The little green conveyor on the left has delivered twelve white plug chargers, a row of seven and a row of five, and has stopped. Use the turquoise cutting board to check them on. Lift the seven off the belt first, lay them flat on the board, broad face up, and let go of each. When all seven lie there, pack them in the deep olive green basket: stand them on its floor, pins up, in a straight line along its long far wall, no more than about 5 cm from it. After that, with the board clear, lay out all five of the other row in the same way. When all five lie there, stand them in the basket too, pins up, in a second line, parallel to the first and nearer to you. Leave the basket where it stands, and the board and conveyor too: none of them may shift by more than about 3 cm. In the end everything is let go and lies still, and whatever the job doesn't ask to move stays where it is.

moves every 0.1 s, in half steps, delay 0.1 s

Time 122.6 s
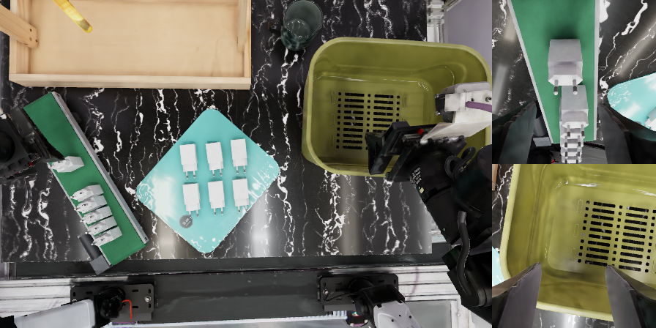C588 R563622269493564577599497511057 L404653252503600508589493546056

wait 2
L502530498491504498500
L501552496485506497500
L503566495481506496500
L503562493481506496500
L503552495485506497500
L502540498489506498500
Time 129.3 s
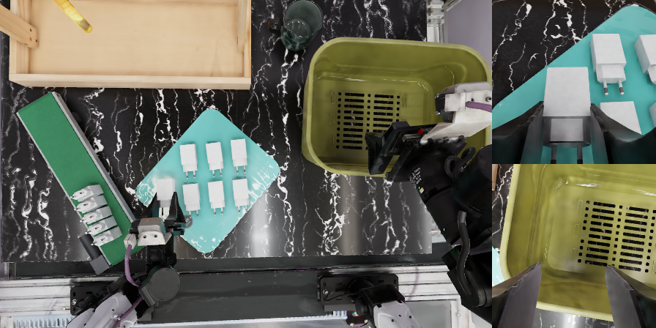C588 R563622269493564577599497511057 L458676233497524597600498504036

L488506472500492510490
L485512487501490504490
L485512499503488495490
L490518502505490493490
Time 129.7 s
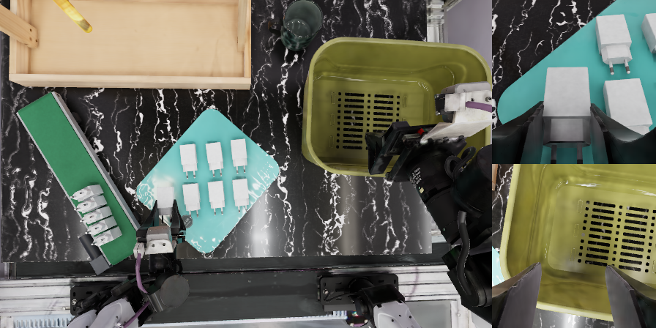C588 R563622269493564577599497511057 L457679229494527596600507504036

L497514503506492490490
L501504506509494486490
L506494507510494481490
L506494507512494481490
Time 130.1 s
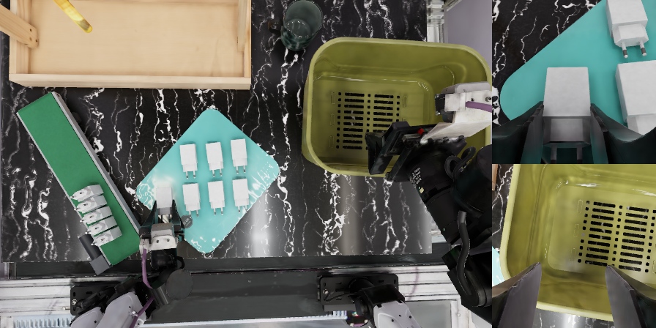C588 R563622269493564577599497511057 L456684229493528596599511505036

L506496507510494481490
L506496507511494483490
L505492505509494484490
L505492503505496487490
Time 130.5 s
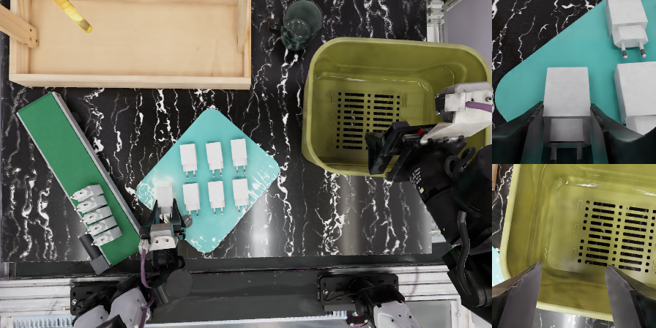C588 R563622269493564577599497511057 L456685229492526596600507506036

L503492503504498489490
L503492503504498489490
L503492503504498491490
L503492503504498491490
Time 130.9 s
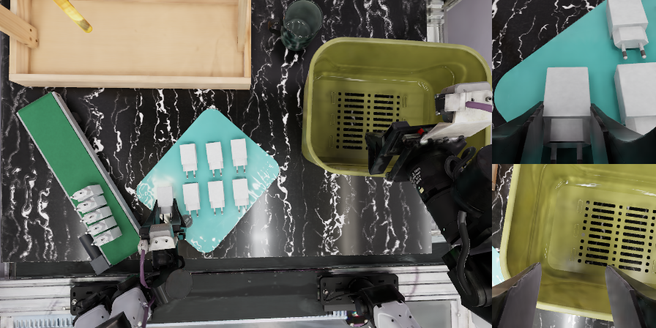C588 R563622269493564577599497511057 L456685229492525596600506507036

L503492503504498491490
L502494502503498493490
hold
hold
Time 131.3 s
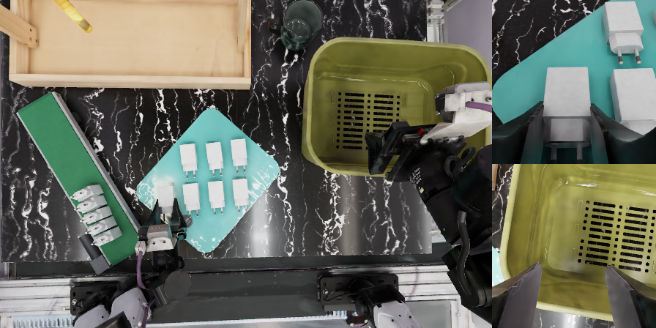C588 R563622269493564577599497511057 L457684229493524597600502507036

hold
hold
R479504498504498499500 L498502500
R458508495508498498500 L498504500
R433514492514496497500 L498504500500498502516
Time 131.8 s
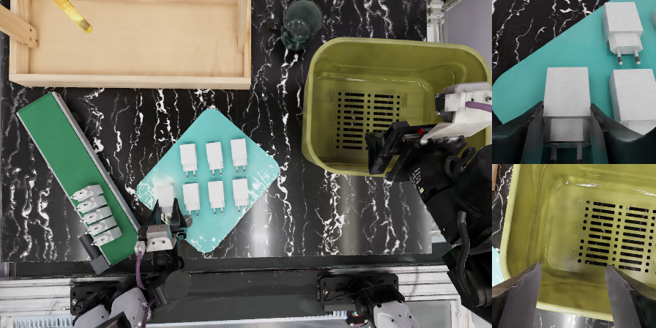C588 R561622269493563577599497512057 L457684229493524597600501507036

R418516489520496498500 L498504500500498502516
R436504496522502499500 L498502500500500502514
R440500499527506502500 L496476499499500504500
R441498503529508504500 L493448497496500509500
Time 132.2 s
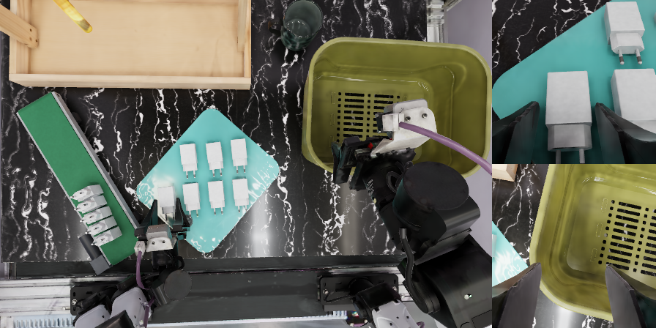C588 R548627266489560579598494518057 L457684229492524597600502508050

R434506498529508504500 L489428494493500514500
R427510494531506503500 L486424501487500517500
R429510493532508505500 L479448505475500528500
R431514493534510507500 L473468508465502536500
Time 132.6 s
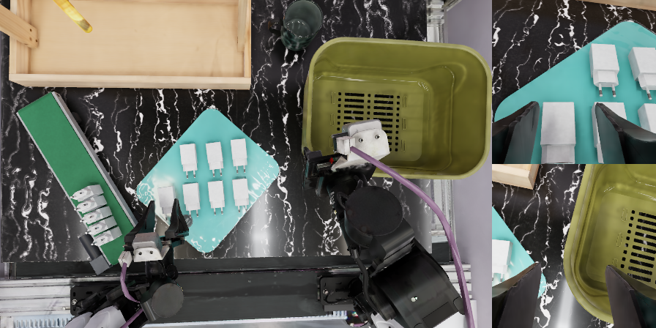C588 R535633263488552584597491520057 L459667231493521598599493508050

R453500500528512508500 L476492503465504534500
R457508499528512508500 L473496500461506529500
R454518498526514508500 L473496498458506522500
R444542488526512507500 L468480503456504514500
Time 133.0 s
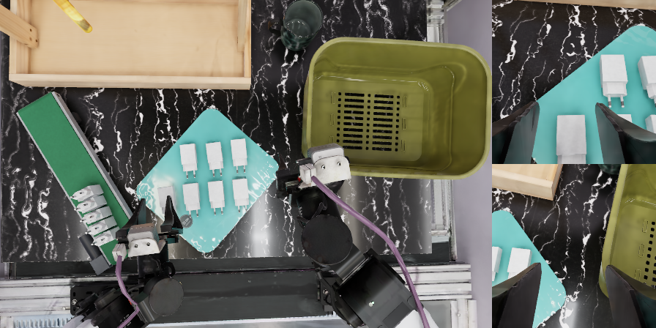C588 R526634261487541590598491518057 L455662233489532594599505510050

R450538488520510506500 L478478501465504508500
R459536489520512508500 L476482495464504504506
R464532487523514511500 L472492492458504505506
R459546480525514511500 L464482496455502500500
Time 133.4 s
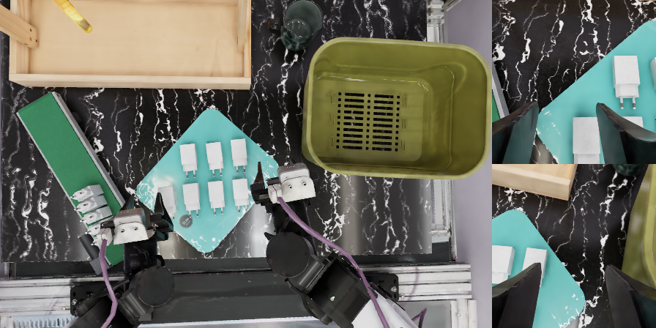C588 R518642257487534593598490518057 L451656235486544589599507512056

R465542481520510508500 L474480495465502498500
R469542480521512510500 L475484489464502496500
R475536479521514512500 L472490486460502495500
R471548470521512512500 L463482492457498491500
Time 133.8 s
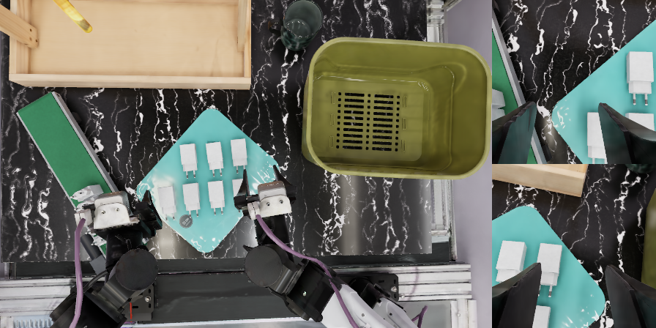C588 R511650253487527595598490516057 L446651236485557581599507514056

R469562460519510510500 L456480495455496490500
R474562459520512514500 L459488491450500488500
R484550465520512516500 L464498485453502490500
R488548464518512517500 L459500482450502486500
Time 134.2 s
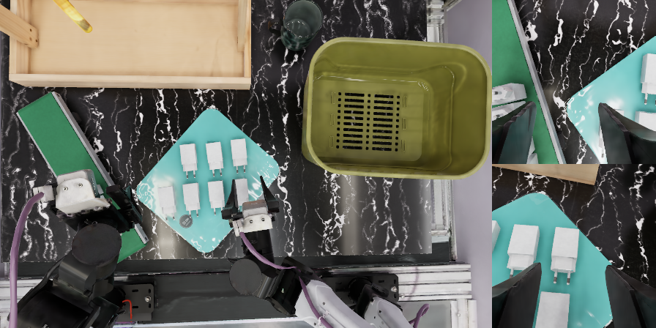C588 R505663245487521597598489516057 L437646239481570569597503523056

R491548461518512518500 L455502481448502485500
R496530472514512515500 L467502483456504487500
R502530473511510514500 L467506481455504483500
R505522476511510512500 L466512477452504478500
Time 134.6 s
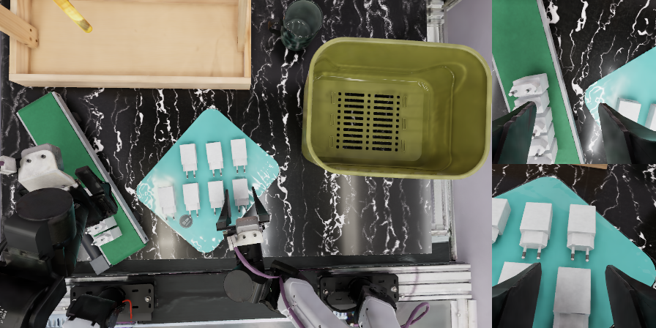C588 R502670239486515598599492515057 L429646239482583553596503528056

R508518482508510508500 L454516479447498473500
R511518485505508503500 L451518480449494472500
R513504493502506502500 L476518475460502476500
R514500499502506502500 L492516471466506475500
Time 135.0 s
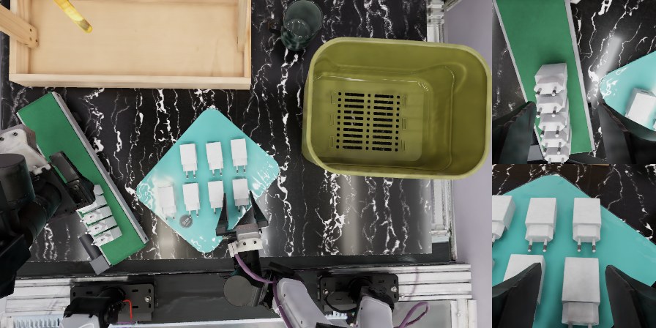C588 R501672238488511599599497512057 L419649239487594532593500536056

R514504497502506498500 L496510474470506476500
R516506497502506498500 L491508479474502477500
R514508497 L492510483475502481500
R510508498 L500506482482504483500
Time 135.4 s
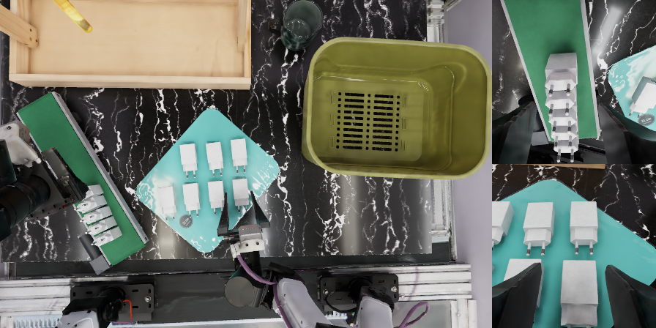C588 R503672238490510599599498510057 L416651238493598521592498539056

R503506497 L503502485484504485500
R500504498 L501500485486502485500
L497502486484500483500
L497504486484500483500
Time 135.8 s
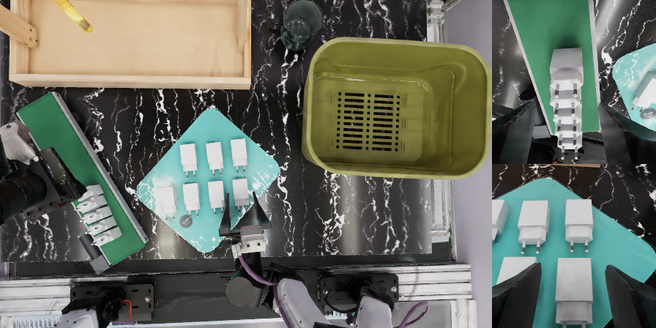C588 R503672237491510599600497509057 L415653237496599515592497540056

L501502485486502485500
L507498486489504486500
L510492488493504487500
L510490492495504489500
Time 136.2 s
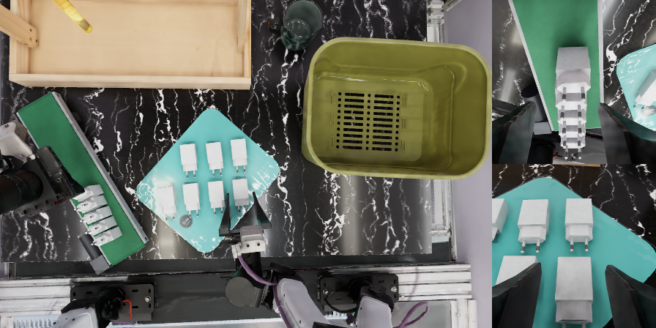C588 R503672237491510599600497509057 L414654236499599511591496542056

L508492492496504491500
L508492492496504491500
L508494492496504493500
L507496492497504495500
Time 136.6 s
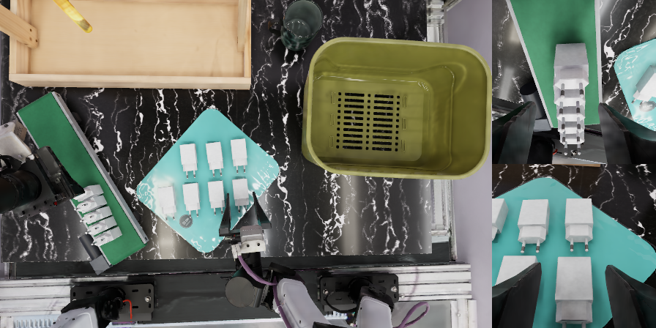C588 R503672237491510599600497509057 L414653236502599510591494541056

L505500495
hold
hold
hold
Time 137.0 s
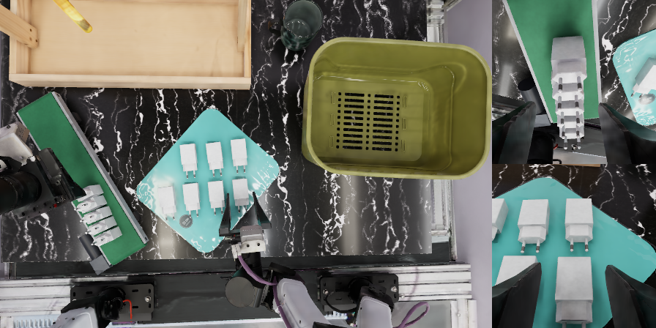C588 R503672237491510599600497509057 L415653235504600508592493539056

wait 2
R499508496498500498500
R500518492496502499500
R500534492
R501542494
R502542498
